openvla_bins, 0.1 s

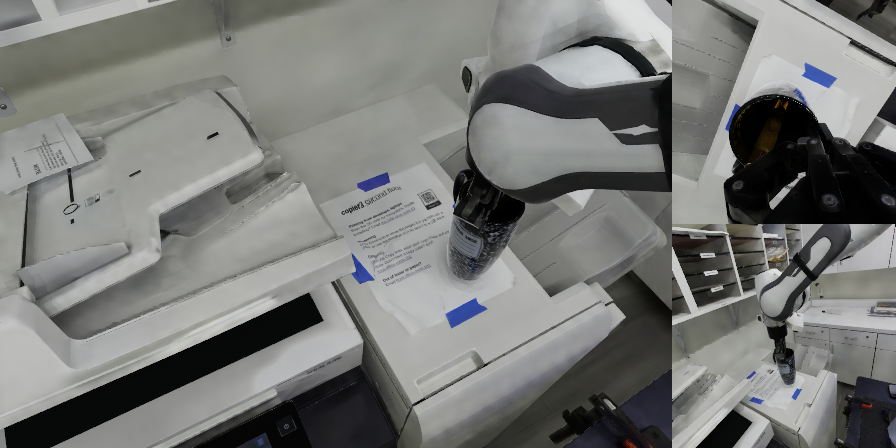R 183 -3 663, 2 60 80, -61 64 -47, 7. Camera 692, 0 -57 -82

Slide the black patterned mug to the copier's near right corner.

132 131 126 128 142 148 0
